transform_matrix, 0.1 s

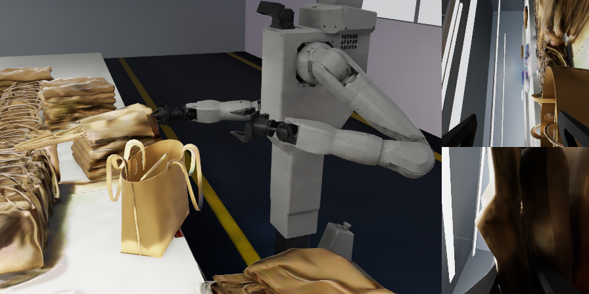R 504 -594 219, 99 11 -1, 2 -26 -97, 27. L 338 113 382, 67 -74 0, 0 0 -100, 76. Camera 963 1703 909, -32 -88 -34, -94 34 0
right matrix: 0.110 0.021 0.994 0.504 -0.960 -0.258 0.112 -0.594 0.259 -0.966 -0.008 0.219; gripper: 0.027
left matrix: -0.739 0.001 0.674 0.338 -0.674 0.000 -0.739 0.113 -0.001 -1.000 0.000 0.382; gripper: 0.076

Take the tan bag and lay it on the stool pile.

right matrix: 0.109 0.027 0.994 0.505 -0.960 -0.257 0.112 -0.593 0.259 -0.966 -0.003 0.222; gripper: 0.000
left matrix: -0.739 0.001 0.674 0.338 -0.674 0.001 -0.739 0.113 -0.001 -1.000 0.000 0.382; gripper: 0.077
